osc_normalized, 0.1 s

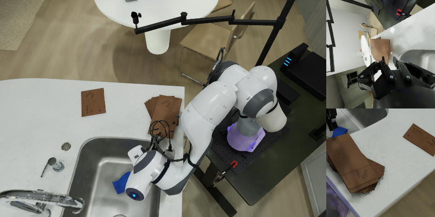R 424 -190 58, -66 -55 -50, 39 32 -86, 35. Camera 681 196 1039, -33 -44 -84, -81 59 1

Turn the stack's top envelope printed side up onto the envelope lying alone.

[-0.033, -0.021, -0.014, 0.000, 0.000, 0.000, 0.21]
